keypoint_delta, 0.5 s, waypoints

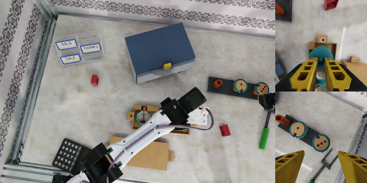R 531 842 205, -14 85 50, 94 -3 33, 79. L 175 841 104, 33 94 1, -4 2 -100, 13. Camera 946, 0 97 24, 100 0 0

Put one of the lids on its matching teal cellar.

R500509510493499497500499504 L503510497488503511488504484
